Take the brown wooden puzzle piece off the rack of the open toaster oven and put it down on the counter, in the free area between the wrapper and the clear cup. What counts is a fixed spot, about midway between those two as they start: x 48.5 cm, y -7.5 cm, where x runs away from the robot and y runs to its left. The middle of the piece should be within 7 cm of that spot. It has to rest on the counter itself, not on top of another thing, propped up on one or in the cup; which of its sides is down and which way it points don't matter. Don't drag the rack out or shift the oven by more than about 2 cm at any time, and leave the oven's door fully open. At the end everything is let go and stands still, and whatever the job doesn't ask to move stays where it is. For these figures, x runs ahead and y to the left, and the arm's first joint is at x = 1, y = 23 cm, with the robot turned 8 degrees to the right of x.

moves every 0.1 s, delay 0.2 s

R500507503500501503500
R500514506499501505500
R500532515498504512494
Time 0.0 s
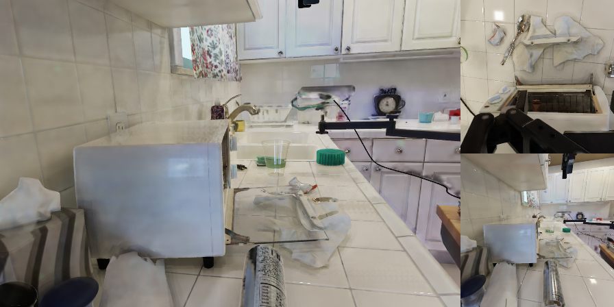C512 R532470371503598519488519403087e650406347

R502546522497506519494
R506558528496508524492
R510563529496508526500
R510566529497509528492
R507566529498509528495
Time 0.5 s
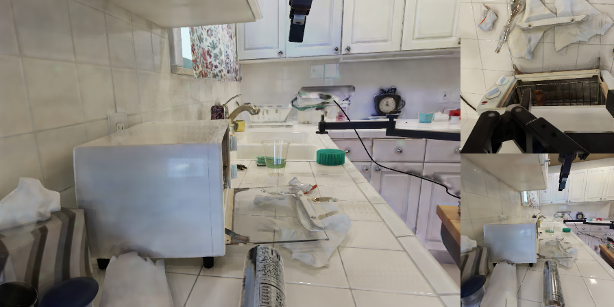C512 R528485377488598517481514403079e653406347

R499567529499509528491
R492568530499508528495
R478566530501507526492
R466566531502507523500
R452564529502501519492
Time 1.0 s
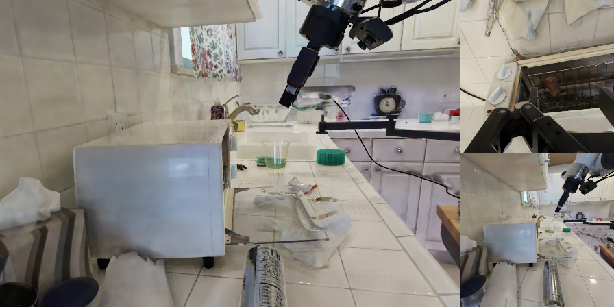C512 R526510389456588518470504405067e654407348

R441563525502495516500e380518562
R436558520500486512495
R435551519500480509500
R442539518500478507500
R450528516499479506500
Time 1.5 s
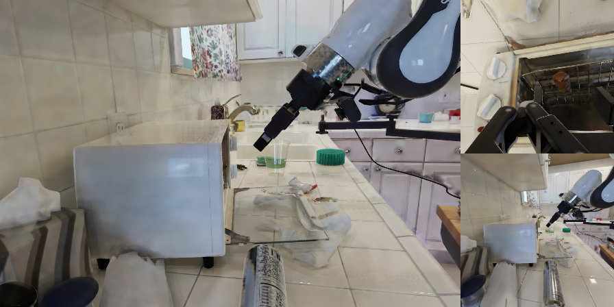C512 R512531396437576518474501404058e624409361

R462517509499484505500
R470508504499488504500
R479501500499493503500
R486496498499496503500
R491495498
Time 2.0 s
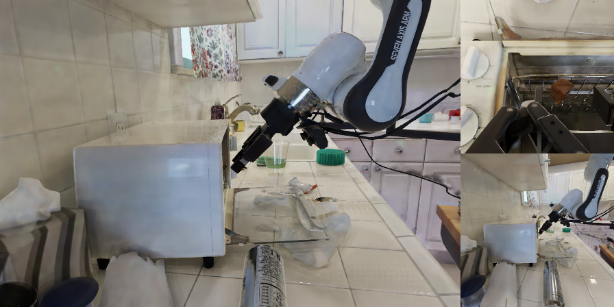C512 R499542401432573503496501400057e609419382

R495495499
R496495500
R497496500
R497496501
R498498501
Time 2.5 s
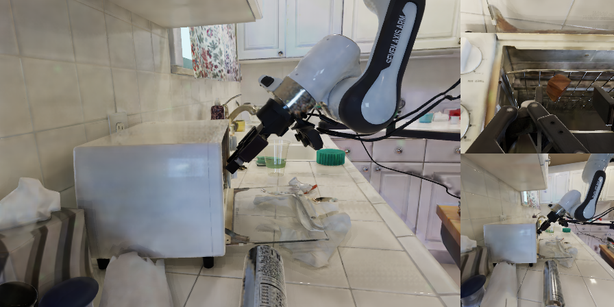C512 R497541400431572501499501400057e608421385

hold
hold
hold
hold
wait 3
R494504500
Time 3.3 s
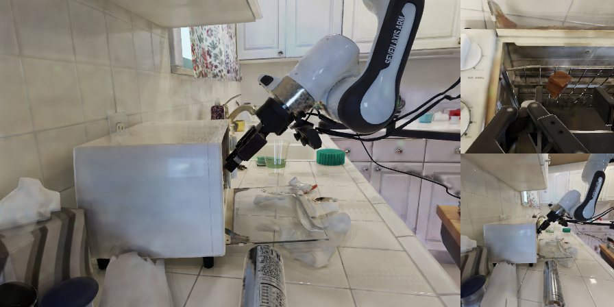C512 R496541401430572501499500400057e608421385

R489508500
R477516500500501499500
R467524499500502499500
R465526500
R467527501
R477522503503500499500
R485517507503500498500
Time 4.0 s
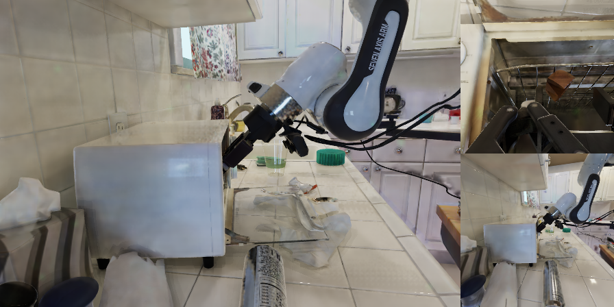C512 R488545399430571500496497400057e603425387

R492510507504500498495
R497506506504500498495
R499504505504500498493
R500503504504499498500e499500498
R501503504504499498494e500499499
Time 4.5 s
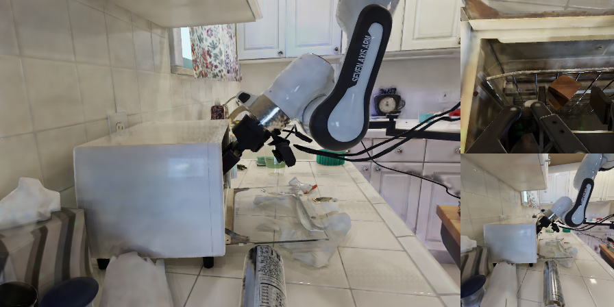C512 R483549400430571500496497400051e597430388

R501503503503499498500
R502504500502499498487
R502503499501500498492
R502502500500500499477
R502501499500500499484
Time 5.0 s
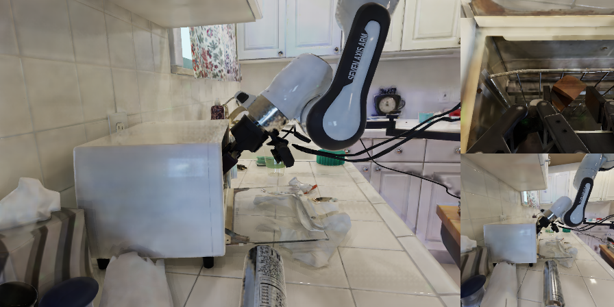C512 R483549401430572502496500400039e597430388

R502500499500500500468
R502500499500500500470
R502500499500500500470
R502500499500500500470
R502500499
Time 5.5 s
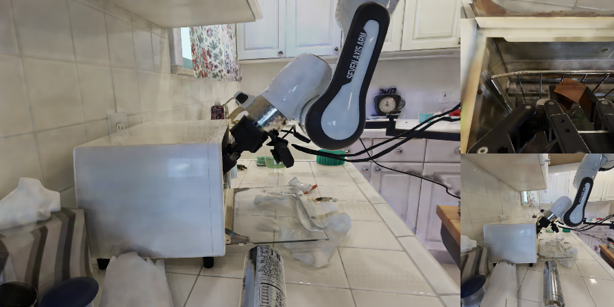C512 R483550401431572502496500400030e597430388

R502500499
R502500499
R502500499
R502500499
R502500499
R502500499
R502500499
R502500499
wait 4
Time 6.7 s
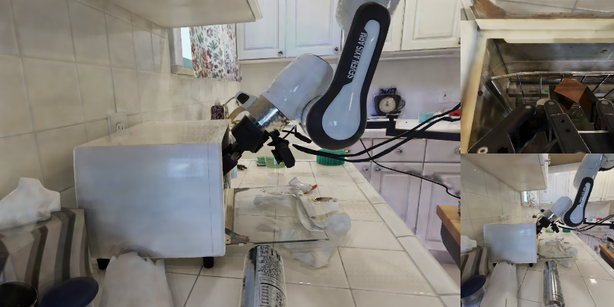C512 R483550401430572503496500400030e597430388

hold
R501496500
R503492500
R516485499500500499490
R529478499500500498490
R550475501500501496490
R566474502500501494490
R576476513499505493490
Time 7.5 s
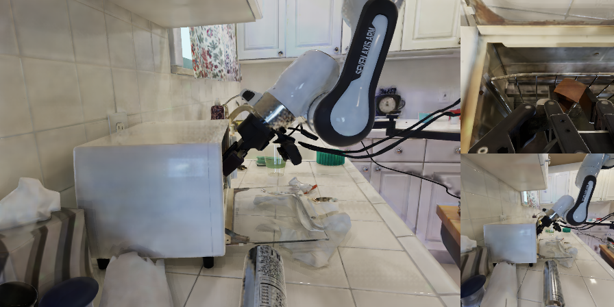C512 R488548399431572502497500400030e601427387

R581478523499508493490
R577483542500513493490
R571487556500516494490
R562490568500518496490
R554491575500520497490
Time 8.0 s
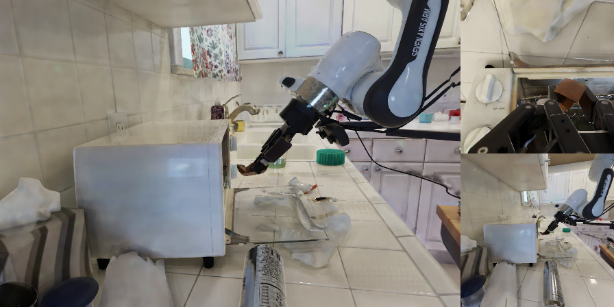C512 R515543405437578504493499400030e618416385

R549493580499520498490
R547494582499521498490
R544499581499520498490
R540504580500519498490
R529513566499514498490
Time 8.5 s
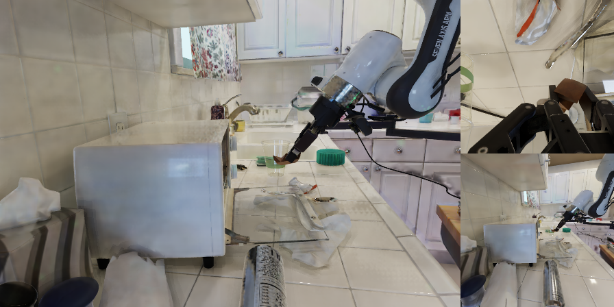C512 R539544430444581516471499404030e629414386

R520522554499511499490e502516531
R509526540498507500490
R502528531499504500490
R497523522
R492515520
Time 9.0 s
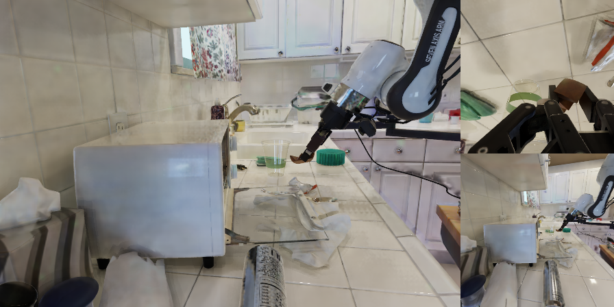C512 R552550448451584524456500410030e633416391

R489506518
R489500518
R490497517501501503490
R490496517501501503490
R491496517501501503490
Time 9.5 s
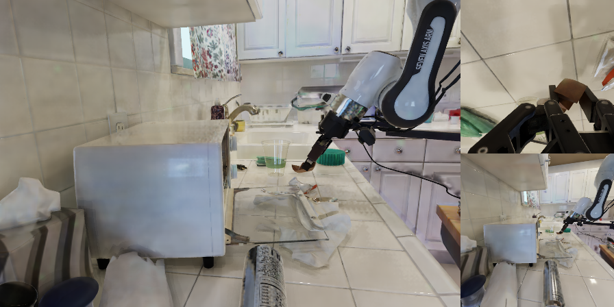C512 R553556449453585523456500410030e631419396

R491497516
R492498513
R494499509
R497500504
hold
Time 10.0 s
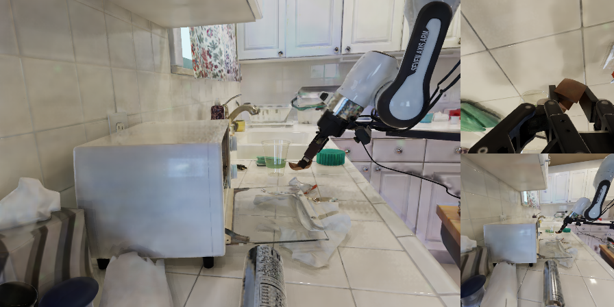C512 R551555453452584524456500410030e631419397

hold
R502499499
R502498499
R501498499
R501498499
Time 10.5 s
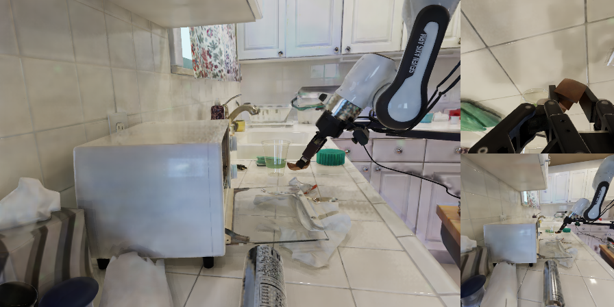C512 R550556454451584524455499411030e631420399

R501498499
R501498499
R501498499
R501498499
R501504499
R501510499
R501520499
R500529498
R498529497
R497526498
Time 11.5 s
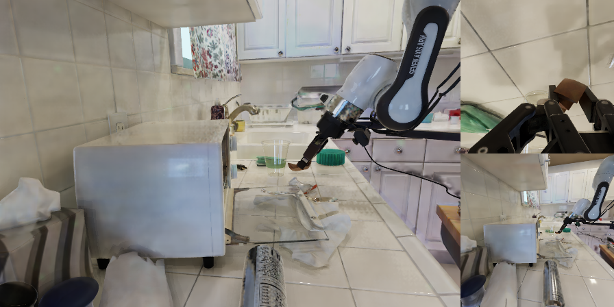C512 R551557454451584524454499411030e630421399

R498518500
R499512502
R499508504502498499490
R498507504502498499490
R498507503502498499490
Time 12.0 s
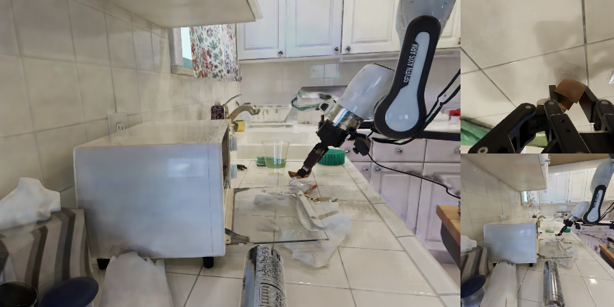C512 R551562453450584523454497411030e626424402

R498507503
R498507502
R498506502
R498504502
R500502501
